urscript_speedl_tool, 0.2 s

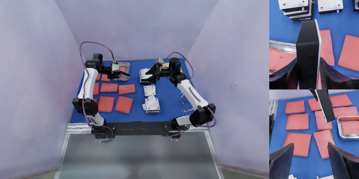R 84 627 444, -99 12 7, 8 8 99, 58. L -129 674 494, 82 54 20, 8 24 -97, 32. Camera 955, 0 88 47, 100 0 0

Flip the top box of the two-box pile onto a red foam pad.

speedl(in_tool([-0.057, 0.029, -0.050, -0.21, -0.03, 0.39]), a=5) # right
rq_move(97) # right
speedl(in_tool([-0.098, -0.081, -0.058, 0.16, -0.20, 0.18]), a=5) # left
rq_move(207) # left
